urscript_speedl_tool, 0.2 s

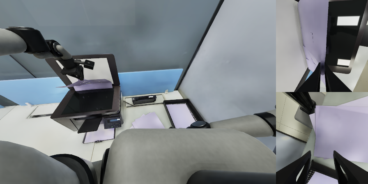R 190 562 107, -16 98 -9, -53 -1 85, 49. L -338 278 381, -2 99 17, 13 17 -98, 8. Base. Camera 692, 0 72 69, 100 0 0

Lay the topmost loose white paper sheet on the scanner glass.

speedl(in_tool([0.145, -0.016, 0.048, 0.09, 0.13, -0.21]), a=5) # right
rq_move(114) # right
speedl(in_tool([0.007, 0.108, 0.068, -0.18, 0.01, 0.01]), a=5) # left
rq_move(255) # left
set_base([0.000, 0.000, 0.00])
